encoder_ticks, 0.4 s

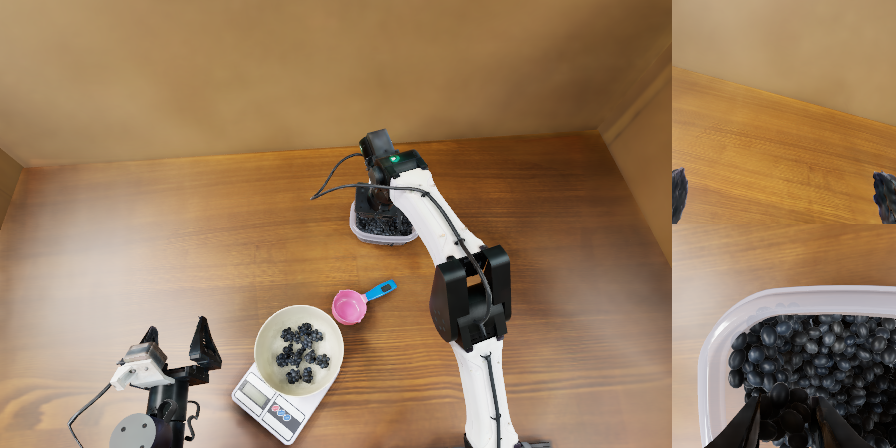R joints 15 138 124 -62 -2 23, 512 -108 84, 23 10 -97, -12 -98 -13, 20. L joints 4 2 2 -5 2 -14, 246 259 195, 100 3 -8, 5 -97 25, 88. Camera 71 -4 865, 47 -2 -88, -7 -100 -1
2217,3615,3457,1347,2026,2304,20,2091,2072,2068,1996,2069,1889,88

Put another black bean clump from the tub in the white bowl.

2233,3570,3475,1285,2049,2327,19,2091,2072,2068,1996,2069,1889,88
